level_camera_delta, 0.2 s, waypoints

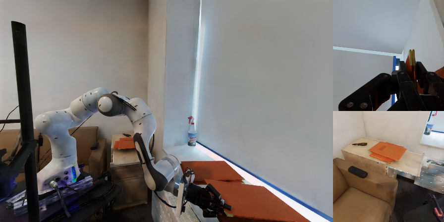R 243 429 478, 81 4 -59, -9 99 -7, 17. Camera 546, 0 11 99, 100 -3 0

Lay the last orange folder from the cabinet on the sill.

R504507504502500501483
